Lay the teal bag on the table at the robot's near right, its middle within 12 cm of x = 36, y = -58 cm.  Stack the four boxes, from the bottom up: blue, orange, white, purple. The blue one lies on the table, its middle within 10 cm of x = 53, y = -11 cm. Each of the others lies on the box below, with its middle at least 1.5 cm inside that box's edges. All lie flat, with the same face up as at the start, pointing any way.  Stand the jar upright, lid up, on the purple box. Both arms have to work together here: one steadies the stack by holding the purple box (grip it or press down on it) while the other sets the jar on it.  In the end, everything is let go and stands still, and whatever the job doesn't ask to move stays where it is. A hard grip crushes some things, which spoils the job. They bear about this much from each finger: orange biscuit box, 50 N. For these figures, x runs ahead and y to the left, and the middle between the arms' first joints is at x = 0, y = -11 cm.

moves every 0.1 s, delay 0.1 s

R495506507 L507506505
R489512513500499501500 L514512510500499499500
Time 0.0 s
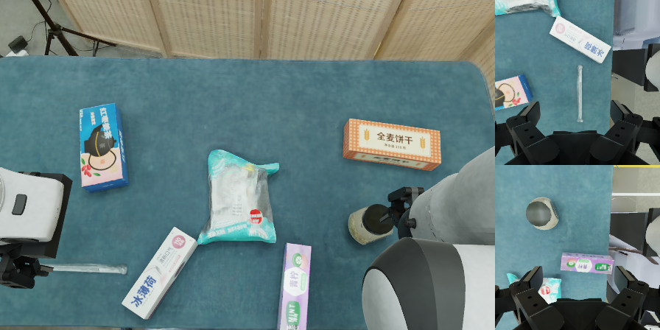C569 R561636265498600497499497400084e561550149 L436635269500600499497499400085e435550151

R482520522500497503494 L523521517500499497500
R475528528499496505494 L531530522500498495500
R471533531498495506491 L534536524499497494494
R470534533497494507495 L535539524499496493494
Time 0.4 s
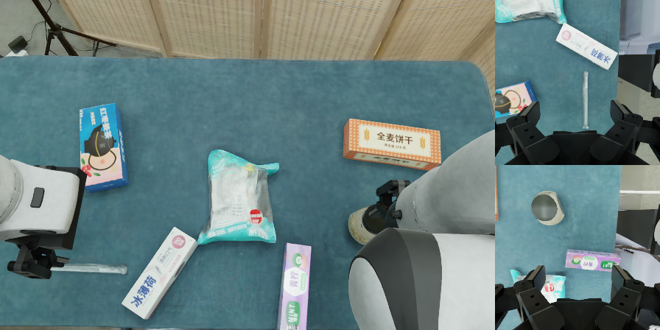C569 R558640270496600498501498400077e561548154 L442638273503600501497501400084e435549155

R471534534497493507492 L535540524498495493493
R472533535498493507495 L534539524499495493500
R472533535498493508492 L534539524499495494495
R472534535498493508495 L534538524499496494500
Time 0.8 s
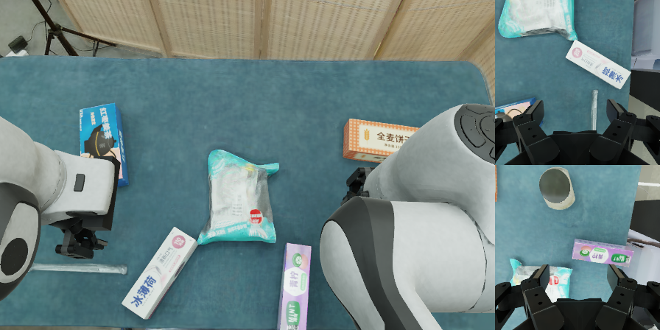C569 R550649278491600497507497400067e562544168 L451648280510600502500502400076e435545167

R473535535498494508493 L534538524499496493495
R474536535499494508500 L534538524498496493500
R475537535499494508492 L533538525498496493495
R475537534499493507495 L532538527498496493500
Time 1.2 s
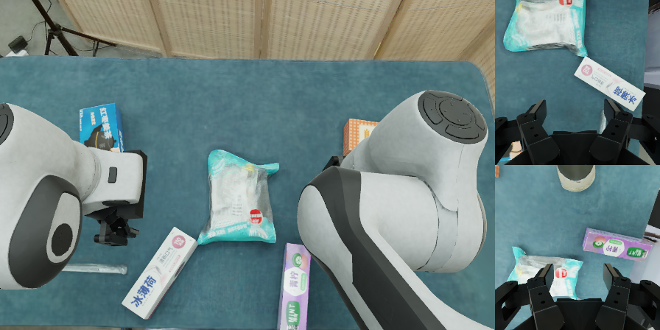C569 R542658286484599495513497401058e561542183 L460657285516599502503502400070e435542179

R476538533499493507492 L532540527499497494500
R476539533499494507495 L531541527499498494500
R477540533500494507490 L530543526499498493495
R479540531500494507495 L528542525499499493495
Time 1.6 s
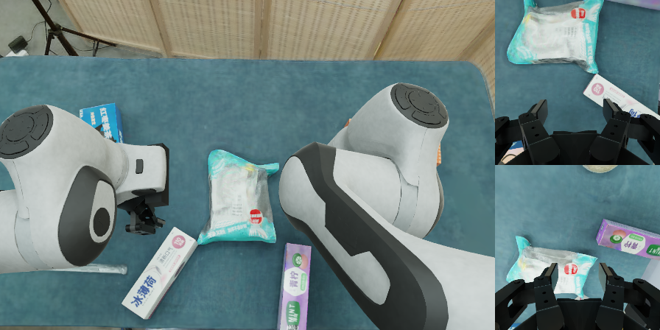C569 R536668294478597494518498402048e559543198 L469667291523597503508501400067e438542192

R484532524500495505500 L521534520499499495500
R487530521500496505500 L517531518499500496500
R488526518500496504500 L515528516500500497500
R489524516501497504500 L514526514501500497500
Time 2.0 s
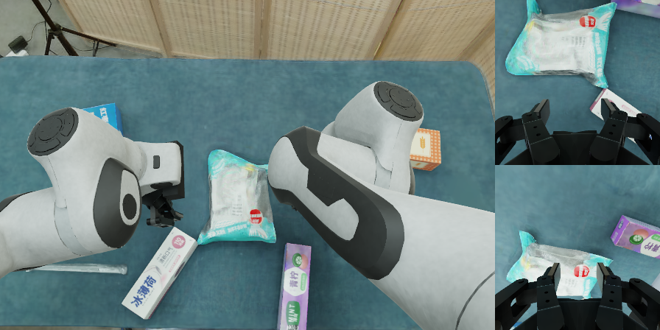C569 R531676300473596492523498403044e557546210 L474676296528596502509500400063e441544204

R489522514501497503500 L512524512501500497500
R491518511501497503500 L510520509
R492516509501498502500 L507518508
R493515508 L506516507
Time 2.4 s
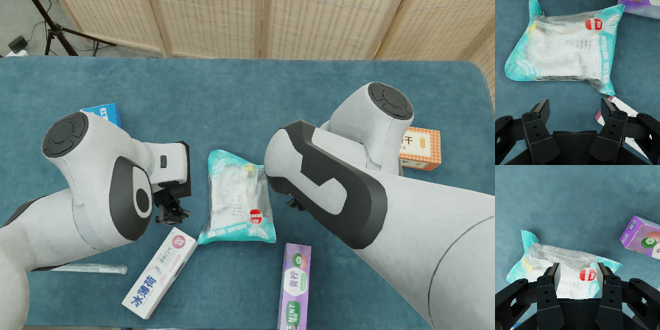C569 R530681302471595491525499403044e556548215 L477681298530595503510500401063e443545210

R494515507 L506516507
R494515506 L506516506
R494516506 L506517506
R494515506 L505516506
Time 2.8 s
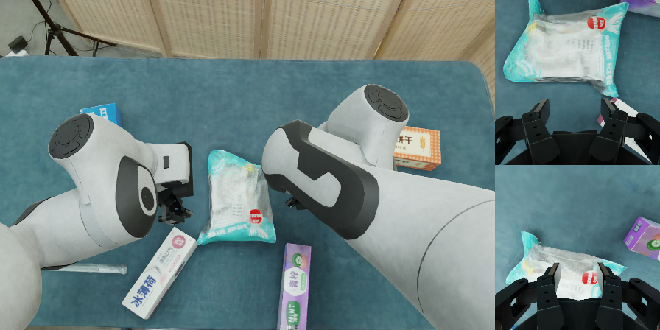C569 R529684303471595491525499403044e556549218 L477683299531595503510500401063e443546212

R495512506 L505513505
R495509505 L504511505
R496507505 L504508504
R496506504 L503507504
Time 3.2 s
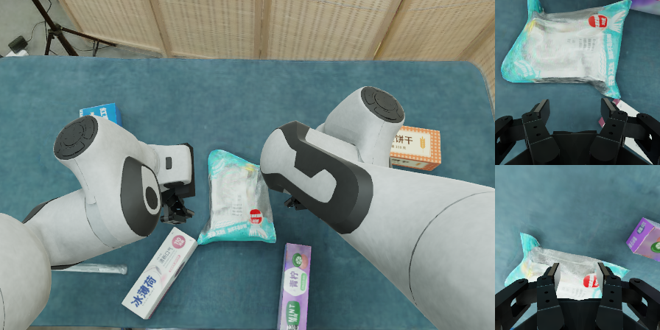C569 R529686304471595491525499403044e555550220 L478685299530595503510500401063e444547214

R496505504 L503507504
R496505503 L503507503
R497504502 L503506503
R498502501 L502505502
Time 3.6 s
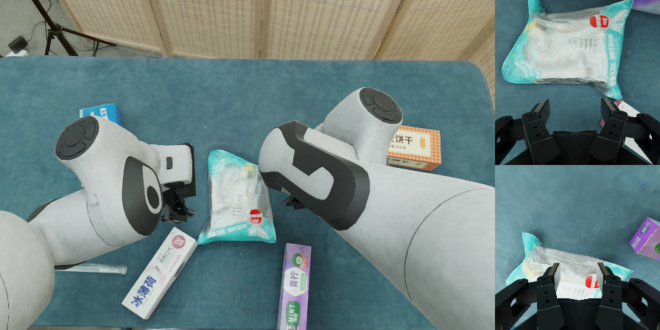C569 R528687304470595492526500403044e555550221 L478686300531595503510500400063e444547215

L501503502
L500501501
hold
hold
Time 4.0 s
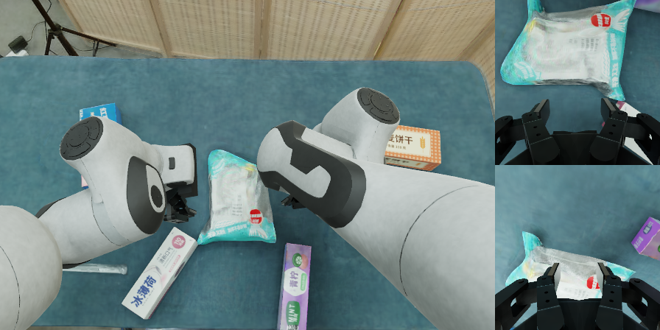C569 R527687305470595492526500403044e555550222 L479687300531595503509500400063e445548217

L500498499
L500498499
L500498499
L500498499
L500498499
L500498499
L500498499
R500508500 L502507502
R499518501500502500500 L504516505500501500500
R499531502 L505529506500502500500
R498542502500502500500 L505542507
R499547501 L503550507
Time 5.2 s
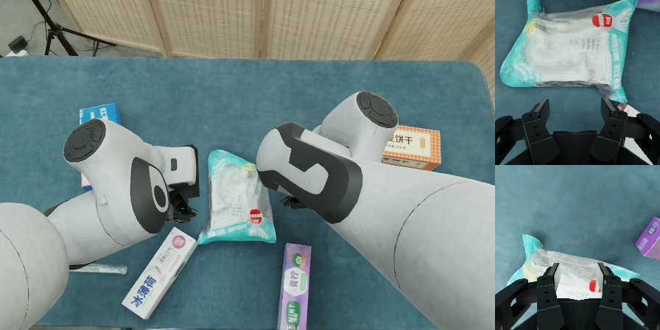C569 R527690305470595493524501403044e554552224 L480690301531595504509501400063e446549219

R499548501 L502553506
R500542502 L500547506
R500535504 L499540507
R497526506 L501531508
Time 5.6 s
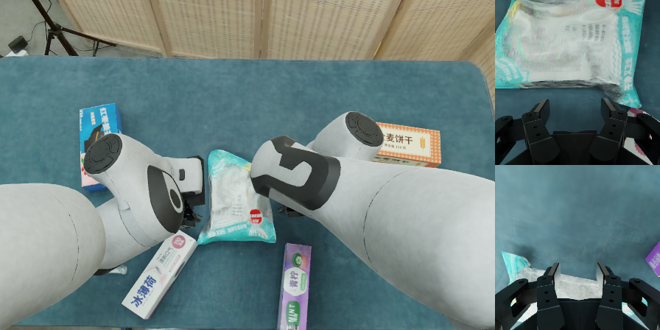C569 R527703304470595493523500403044e552556231 L481703300530595503508500400063e449554229

R495519506 L504524508
R490511506 L509515507
R486505505 L513508506
R484502504 L516504506
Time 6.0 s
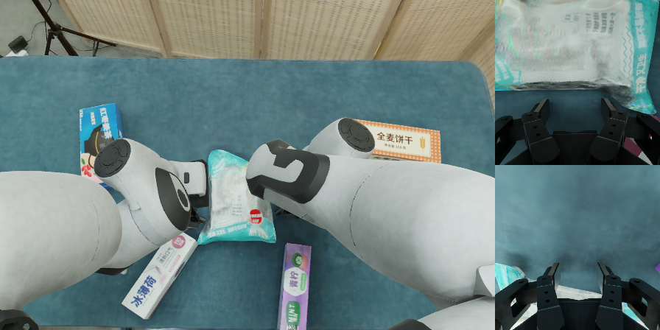C569 R525708304470595493524500403044e551559235 L482708301530595503508500400063e450558234

R483500503 L517502505
R487501503 L512503504
R491502502 L508504503
R491498501 L507500503
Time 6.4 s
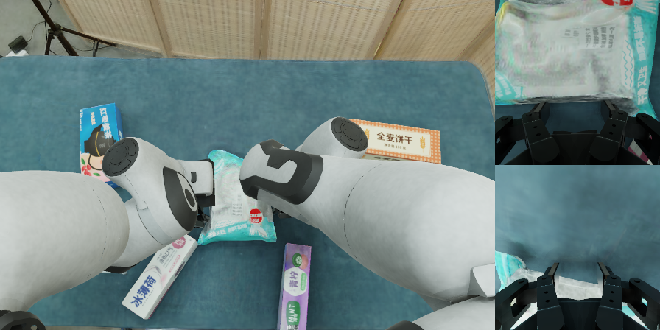C569 R522707305470595493525501403044e551560235 L485708302531595503506501400063e451558235

R491493501 L507495503
R491486500 L507488502
R491480499 L507482501
R491469496 L506471498
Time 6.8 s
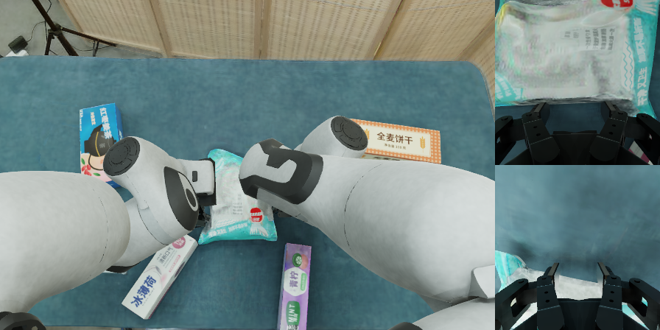C569 R522706306470595494524502403044e551559235 L486707302531595503507501400063e451558234

R492461491 L506461494
R493459487496501499500 L505458490
R495459484496500499500 L504457488496500499500
R495470484496500499500 L504468487496500499500
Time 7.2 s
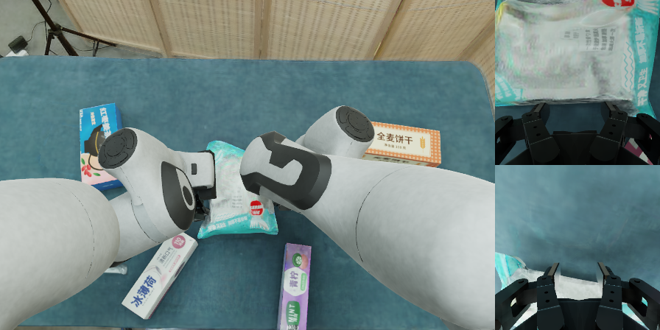C569 R522698308469595496523504403044e552556230 L486699304530595505507503400063e450555229

R495481484496500499500 L504479487496500500500
R495491484495500499500 L504489487496500500500
R495496485495500499500 L504495488496500500500
R495498486495500499500 L504496489496500500500
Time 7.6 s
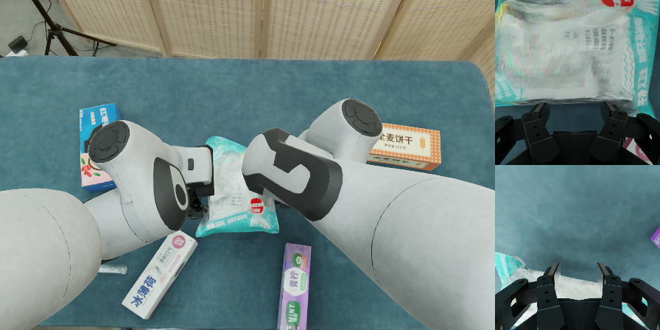C569 R522692307469595497523504403044e553553225 L486694304531595505507503400063e448552224

R495498488495500498500 L504496491496499500500
R495497490496500499500 L504495493
R495496493 L504495496
R495497495 L504495498
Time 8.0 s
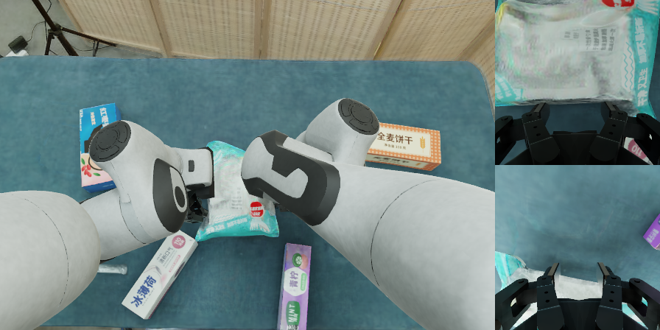C569 R522692304470595493523501403044e553552225 L486694301531595502507500400063e448551223

R495498497 L504497500
R496499498 L505498501
R496500499 L505499501
R496500499 L505499501
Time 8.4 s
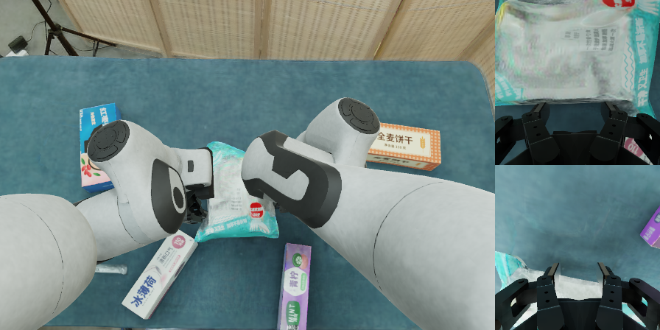C569 R522692304470595493523500403044e553552224 L486693301531595502507500400063e448551222

R495500499 L504499501
R495500499 L504499502
R495500499 L504499502
R495500499 L504499502
R496500499 L505499501
R496500499 L505499501
R496500499 L505499501
R499495498 L510494500
R502490496 L516489499
R513484493 L527483496
R521479490 L535478493
R529477487 L543476490
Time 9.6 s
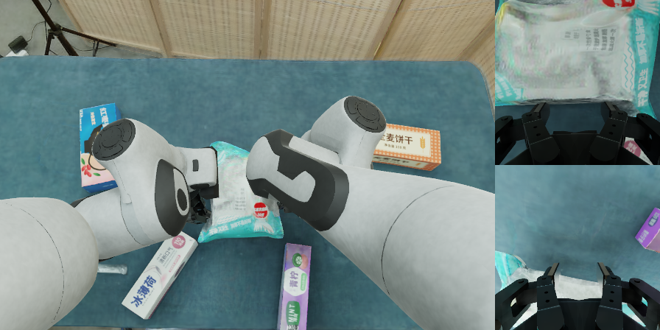C569 R525690303471595493523499403044e554551222 L489690300530595502507499400063e449550221

R533476485 L547476488
R535477484 L549477487
R535478484 L550479487
R535480484501498502500 L550481487
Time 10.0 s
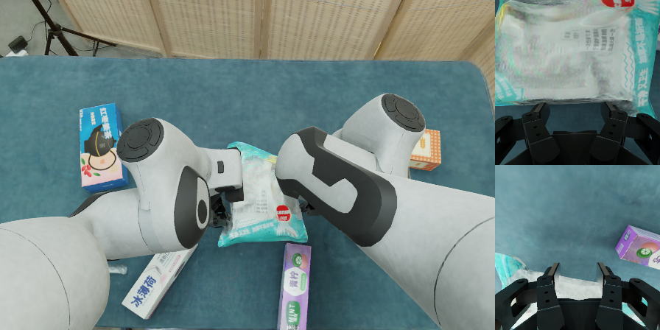C569 R536683300471595492521498402044e557547215 L500684297530595502507500400063e450548216

R536481484501498502500 L550482488
R536482485501498502500 L551483489
R537483485502497502500 L551483491
R538484486502497502500 L552484492
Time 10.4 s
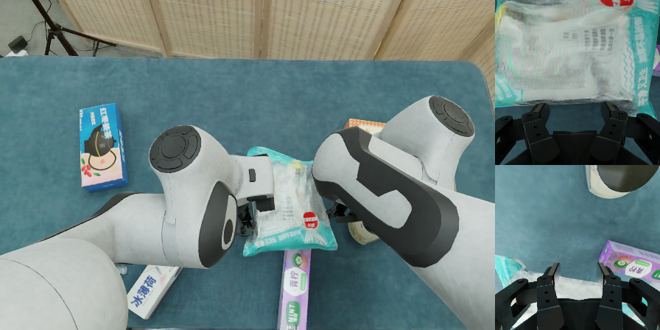C569 R549678295471595492521498402044e561545208 L513679292530595502508500400063e451547212

R539485486502498501500 L553484493
R539486486 L554485493
R540486486502498501500 L554486493
R540487486502498502500 L554488494
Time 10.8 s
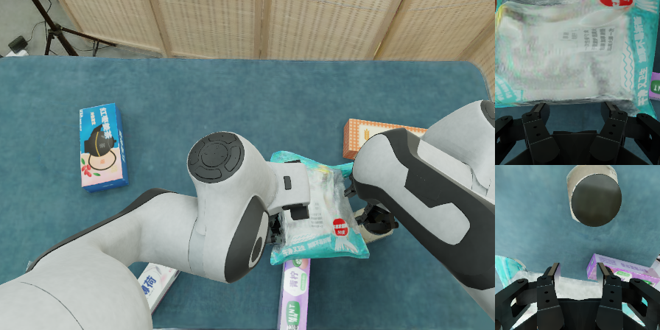C569 R562674291471595492521498402044e564543202 L525674287530595502508500400063e453547210

R540488486502498502500 L555489494
R541490487501498502500 L556492495
R542491487501497502500 L556494495
R542492487502497501500 L557497496
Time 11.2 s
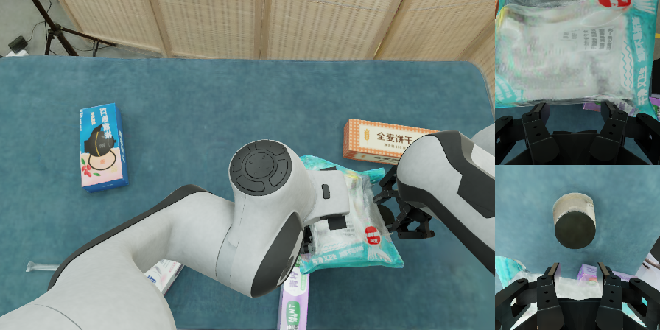C569 R575670287471595492521498402044e566543197 L538669283530595503508500400063e455547209

R543492489502497501500 L558500496
R544492489502498501500 L558502497
R544492490502498502500 L559503497
R545494490501498502500 L560504498
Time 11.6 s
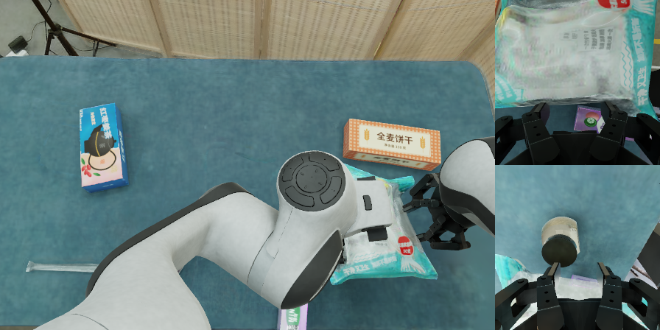C569 R588668282471595492521498402044e568543195 L551667278530595503508500400063e459548209

R545495490501498502500 L560505498
R546497490501497501500 L561507498
R546500490501497501500 L561509498
R547504490501497502500 L561511498
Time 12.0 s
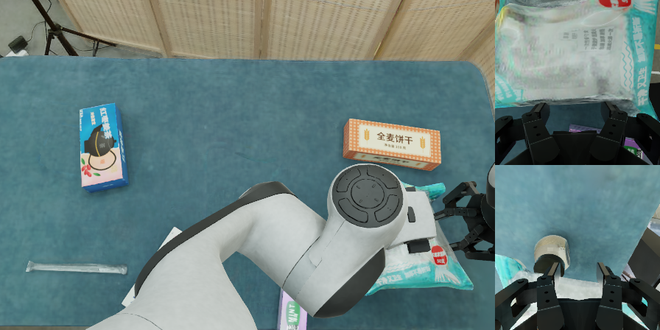C569 R601666278471596493521499402044e570543194 L565666274529596503508500400063e464551211

R547507490500497502500 L562512499
R547510490500497502500 L562514499
R547513490499497501500 L562516500
R547516491 L561520501
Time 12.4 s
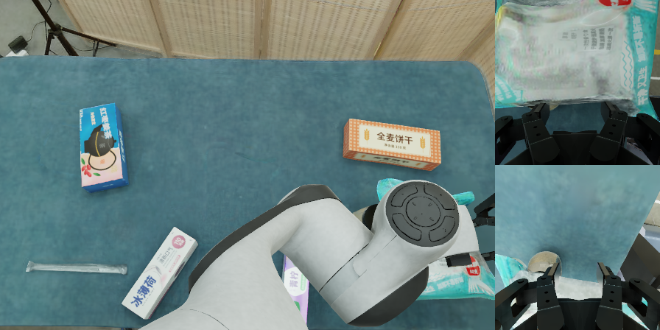C569 R614667274471596494521500402044e572543196 L578667269529596502508500400063e471554214

R546519491499498502500 L561522501
R545523491499498502500 L560527502
R544526491500498502500 L559530502
R541531492500498503500 L556534503
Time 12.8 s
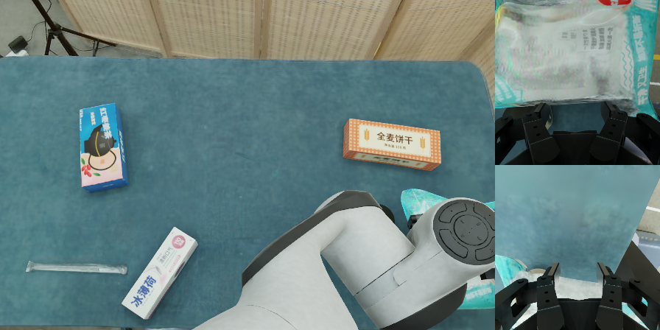C569 R627670270472596493521499402044e575545202 L591671265529596502508499400063e479560216

R539536494501498503500 L554538505
R536542496502498503500 L550542507
R533547497502498502500 L547545508
R529551498 L542549509501501497500
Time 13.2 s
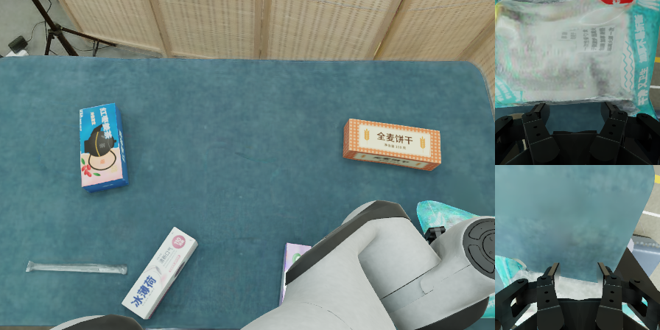C569 R637678266471595491522498403044e580548210 L601680261528596501508499400063e488568218

R525554499 L539551510502501497500
R521555501 L534552512502500496500
R517553502 L531549514502500495500
R514545503503499501500 L527541515503500494500
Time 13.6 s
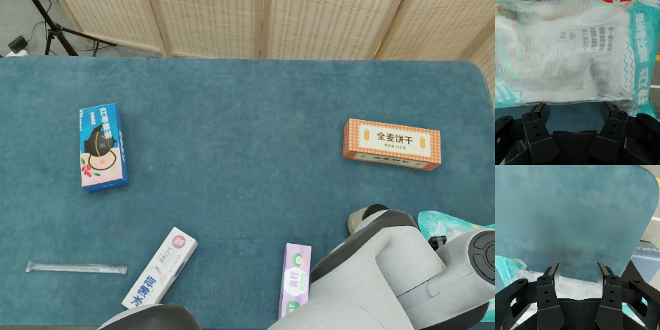C569 R643690265471595491522497403044e585553220 L607692259526597500507498400063e495577220

R510540503503499501500 L524535516503500494500
R508535503503499501500 L521529516503500494500
R507531503503499501500 L520524516503500494500
R506528503503499501500 L519521516503500494500
